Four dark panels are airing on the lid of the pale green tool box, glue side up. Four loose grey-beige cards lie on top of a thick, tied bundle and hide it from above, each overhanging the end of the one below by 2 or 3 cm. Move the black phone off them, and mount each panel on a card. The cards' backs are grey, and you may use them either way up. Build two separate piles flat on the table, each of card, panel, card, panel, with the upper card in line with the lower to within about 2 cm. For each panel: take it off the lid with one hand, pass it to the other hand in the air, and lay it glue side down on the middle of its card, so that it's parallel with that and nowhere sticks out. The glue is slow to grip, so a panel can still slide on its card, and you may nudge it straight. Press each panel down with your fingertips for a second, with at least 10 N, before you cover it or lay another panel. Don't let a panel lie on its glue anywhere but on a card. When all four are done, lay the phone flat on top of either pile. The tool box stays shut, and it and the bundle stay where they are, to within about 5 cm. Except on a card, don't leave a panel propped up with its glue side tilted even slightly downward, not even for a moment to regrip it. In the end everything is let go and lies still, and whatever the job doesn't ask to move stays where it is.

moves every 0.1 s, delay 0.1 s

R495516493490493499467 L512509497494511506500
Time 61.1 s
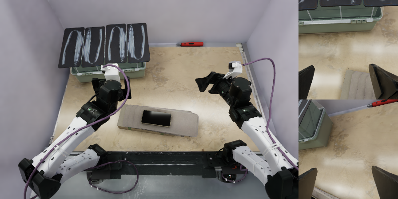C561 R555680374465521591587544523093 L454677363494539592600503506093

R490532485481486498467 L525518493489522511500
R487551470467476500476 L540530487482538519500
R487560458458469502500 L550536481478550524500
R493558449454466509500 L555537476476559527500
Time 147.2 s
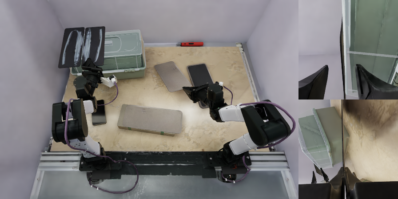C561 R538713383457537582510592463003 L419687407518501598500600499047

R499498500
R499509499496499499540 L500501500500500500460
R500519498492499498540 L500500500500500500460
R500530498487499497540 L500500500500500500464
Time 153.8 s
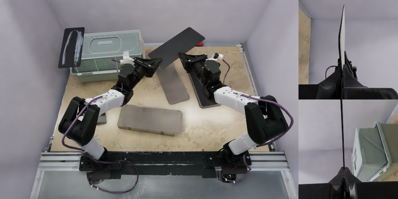C561 R530672405466502594500600498002 L504672396558501582500400501002

R501501502 L501501499
R502500501 L501501498
R502499501 L501500498
R502499501 L502500498
R502499501 L501500498
R502499501
R502499501
R502499501
R502499501
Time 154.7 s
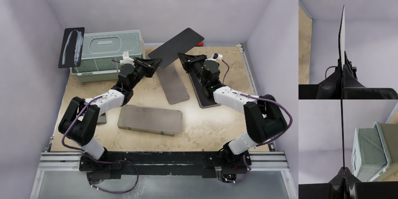C561 R529673405466502594500600498002 L504672396557502582501400502002

R502500501 L501500499
L501500499501501500540
R502500501 L501500499501501500540
L501500499500501500540
R498500498 L498499502500498499510
R497499498500497501499 L497499503500497499505
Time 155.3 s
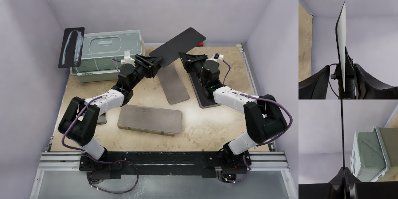C561 R531673406469502595501600498002 L505673395560502580502400501045

R497499498500497501499 L497499503500497499500
R497499498500497501499 L497499504500497499500
R497499498500497501499 L497499503
R497499498 L498499503
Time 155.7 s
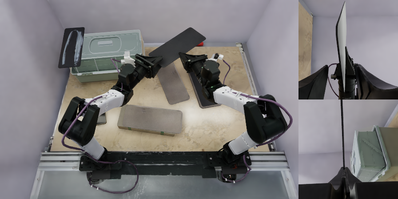C561 R530673406468502595501600498002 L505673395560502580502400501047

R498500498 L498499502
L491499490
L483499478501500500500
L471503469508501509500
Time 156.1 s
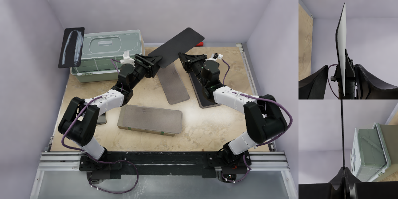C561 R530673405466502594501600499002 L504672394559502581502400501047

L465507467515502519500
R499518502495495489499 L451515479526500534500
R497536504491490478499 L443523487534499547500
R495558503485480465499 L434530495538497558500
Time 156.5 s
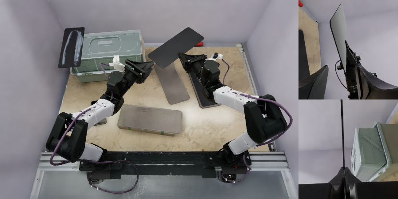C561 R529673405464503593503600498002 L491671386556498583518403486047

R495576499481472456499 L430533500541496564500
R496580493479464456499 L428533503541495569500
R498577487478459460499 L427533505540494571500
R500566482480455468499 L425530506538493574500
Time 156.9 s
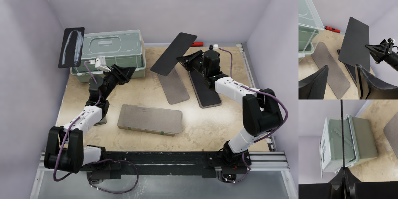C561 R529687410451529582537592490002 L467677388548497588568438460047

R501557477481452475499 L424525506536492575500
R501548474483451483499 L422519505534491576500
R500542473484451490499 L422515504532491577500
R500537474486455497499 L421512502528491578500
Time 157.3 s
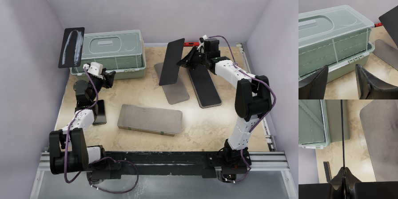C561 R529699412433552554560580498002 L441683391537497593592509463047

R501533475487459502499 L422511501525490579500
R502531477489468505499 L425513499520491577500
R502528481491476506499 L428513498517492575500
R501526480492483506499 L436513496512493566500
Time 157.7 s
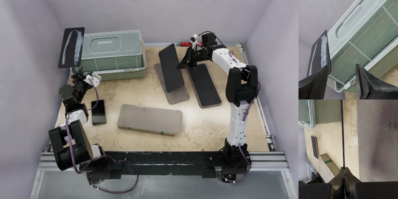C561 R530709414421555525559579513002 L414683392525496597564575487047

R500524481493488505499 L444512496509495558500
R499522482494491504499 L457508497506498547500
R500522484495494504499 L465506498505499538500
R500516486495496503499 L480502501503502526500
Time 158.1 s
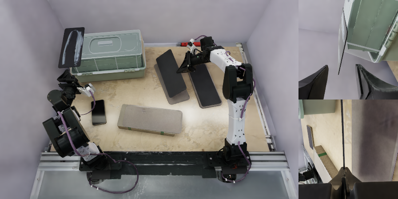C561 R530717412417554516556581517002 L394687390516500599518598497047

R500512486495497503499 L492501502502503516500
R501509486495497503499 L500502503500504508500
R501508486494497503499 L501503503500503503500
R501508485494497502499 L500505503499503501500
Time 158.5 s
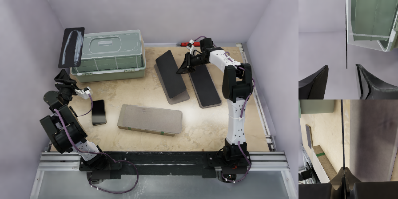C561 R529719412417553516555581518002 L391686390516499599500600501047

R501508486494497502499 L499506503
R501508486493498502499 L499507502498502499500
R501506488494498501499 L499505501
R501504492495499501499 L499503500
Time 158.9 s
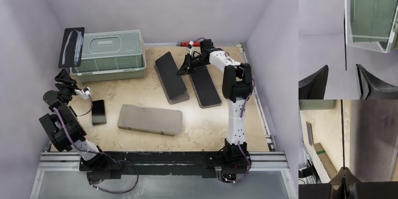C561 R530720410416552513554582518002 L391687390518500598499600500047

R500501496 L499502500
L499502500
L499502500
R500498501 L499503500
